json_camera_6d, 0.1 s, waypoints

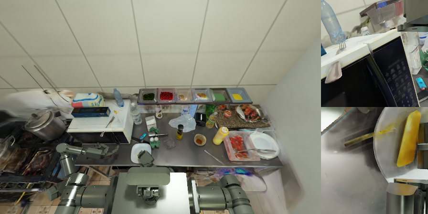R -141 506 1202, 6 54 84, 25 80 -54, 54, tips -60 -61 141, -73 -122 139, -50 -142 139, -5 -90 64. L -459 314 1051, 0 -49 87, 100 -2 -1, 129, tips -62 47 147, -95 192 126, -73 218 120, -11 105 32. Camera 1267, -3 -64 -77
{"right": {"position": [-0.141, 0.506, 1.202], "rotation": [0.967, -0.241, 0.086, 0.248, 0.805, -0.539], "gripper": 0.054, "thumb": [-0.060, -0.061, 0.141], "index": [-0.073, -0.122, 0.139], "middle": [-0.050, -0.142, 0.139], "ring": [-0.005, -0.090, 0.064]}, "left": {"position": [-0.459, 0.314, 1.051], "rotation": [-0.021, -0.874, -0.486, 1.000, -0.017, -0.013], "gripper": 0.129, "thumb": [-0.062, 0.047, 0.147], "index": [-0.095, 0.192, 0.126], "middle": [-0.073, 0.218, 0.120], "ring": [-0.011, 0.105, 0.032]}}

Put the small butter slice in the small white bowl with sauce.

{"right": {"position": [-0.134, 0.503, 1.201], "rotation": [0.967, -0.240, 0.087, 0.248, 0.804, -0.540], "gripper": 0.056, "thumb": [-0.060, -0.061, 0.141], "index": [-0.073, -0.122, 0.139], "middle": [-0.050, -0.142, 0.139], "ring": [-0.006, -0.090, 0.064]}, "left": {"position": [-0.459, 0.314, 1.050], "rotation": [-0.022, -0.873, -0.486, 1.000, -0.017, -0.013], "gripper": 0.129, "thumb": [-0.062, 0.047, 0.147], "index": [-0.095, 0.192, 0.126], "middle": [-0.074, 0.219, 0.119], "ring": [-0.011, 0.105, 0.032]}}
